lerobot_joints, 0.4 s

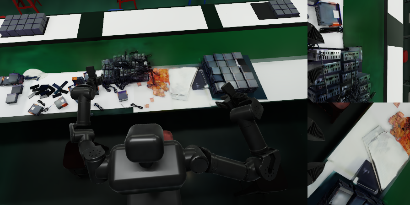R joints 50 -69 -78 -130 -29 69 66, 369 -480 243, 50 21 -84, 60 -78 17, 39. L joints -50 31 -16 -77 44 61 13, 725 347 135, 82 0 -57, 0 -100 0, 39. Camera -140 -38 1232, 48 -2 -88, -8 -100 -2
{"right_j1.pos": 50.3, "right_j2.pos": -69.4, "right_j3.pos": -78.1, "right_j4.pos": -129.7, "right_j5.pos": -29.0, "right_j6.pos": 68.8, "right_j7.pos": 65.9, "right_grip.pos": 41, "left_j1.pos": -50.2, "left_j2.pos": 30.9, "left_j3.pos": -15.9, "left_j4.pos": -77.2, "left_j5.pos": 44.5, "left_j6.pos": 60.5, "left_j7.pos": 13.0, "left_grip.pos": 41}

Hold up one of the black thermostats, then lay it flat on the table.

{"right_j1.pos": 59.6, "right_j2.pos": -93.8, "right_j3.pos": -79.2, "right_j4.pos": -117.6, "right_j5.pos": -30.1, "right_j6.pos": 68.4, "right_j7.pos": 64.3, "right_grip.pos": 40, "left_j1.pos": -50.2, "left_j2.pos": 30.9, "left_j3.pos": -15.9, "left_j4.pos": -77.2, "left_j5.pos": 44.5, "left_j6.pos": 60.5, "left_j7.pos": 13.0, "left_grip.pos": 41}
